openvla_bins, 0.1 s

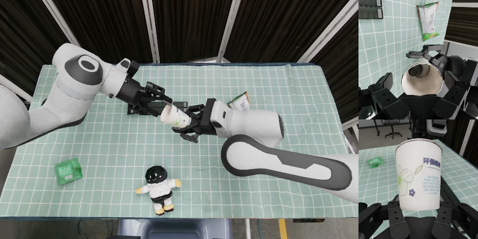R -1 10 727, -84 -2 54, 28 -88 39, 48. L -54 -36 685, 80 42 43, 58 -39 -71, 84. Camera 839, -1 -37 -93

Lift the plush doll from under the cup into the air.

132 138 124 121 128 126 145 124 139 127 136 127 140 244
